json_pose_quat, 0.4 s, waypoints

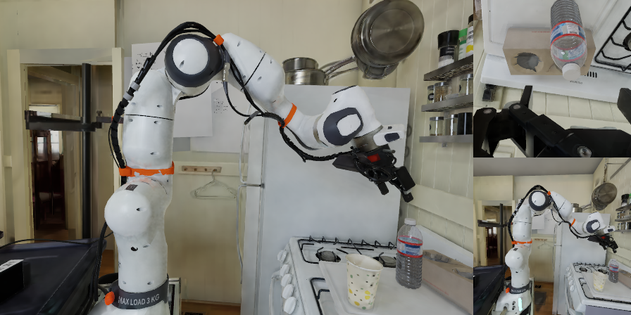R 690 -18 332, 52 -6 -85, 10 100 0, 87. Camera 90 -614 476, 20 98 -7, 98 -20 4
{"arm": {"position": [0.690, -0.018, 0.332], "rotation": [0.274, 0.047, 0.960, -0.016], "gripper": 0.087}}

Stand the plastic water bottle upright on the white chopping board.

{"done": true}
